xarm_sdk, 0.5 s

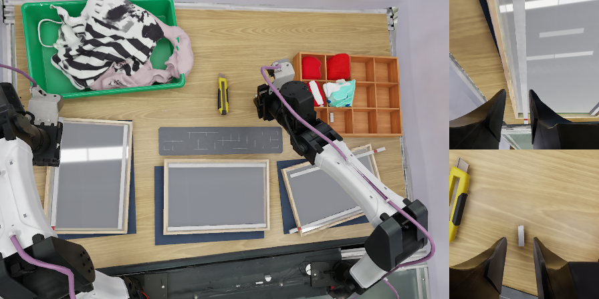R 504 -62 41, 68 24 -69, 34 -94 0, 32. L 334 474 61, -1 1 -100, -6 -100 0, 26. Camera 304 199 864, 7 -18 -98, -2 -98 18
right.set_servo_cartesian([504.4, -61.5, 41.4, -180.0, -46.1, 19.7])
right.set_gripper_position(287)
left.set_servo_cartesian([334.0, 473.7, 61.1, -179.7, 0.3, -3.6])
left.set_gripper_position(238)

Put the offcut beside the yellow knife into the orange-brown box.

right.set_servo_cartesian([505.3, -61.1, 24.8, -179.9, -46.3, 19.5])
right.set_gripper_position(290)
left.set_servo_cartesian([334.0, 473.8, 61.1, -179.7, 0.3, -3.6])
left.set_gripper_position(247)
